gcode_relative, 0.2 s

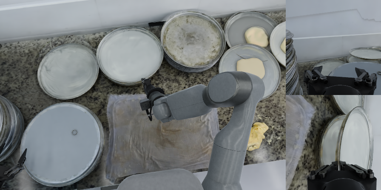R 576 -75 156, 72 19 -67, 65 18 74, 7. L 291 459 329, 91 -35 -23, -36 -93 -1, 89. Camera 110 -14 1284, 32 -4 -95, -13 -99 0

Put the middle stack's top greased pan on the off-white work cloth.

T1 G91 G1 X-0.7 Y-3.0 Z-0.8 A-0.2 B0.0 C0.2 S0.0
